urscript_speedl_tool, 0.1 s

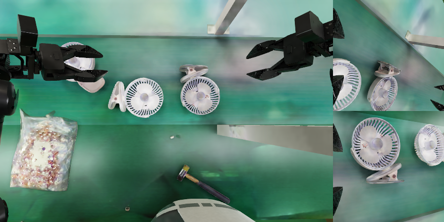R 287 588 187, -55 84 -3, 3 6 100, 51. L -178 579 185, 79 58 17, 34 -20 -92, 53. Camera 782, 3 100 7, 100 -3 0

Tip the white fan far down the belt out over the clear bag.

speedl(in_tool([0.000, 0.000, 0.000, 0.00, 0.00, 0.00]), a=5) # right
rq_move(111) # right
speedl(in_tool([0.063, -0.009, 0.432, -0.31, -0.25, 0.38]), a=5) # left
rq_move(105) # left
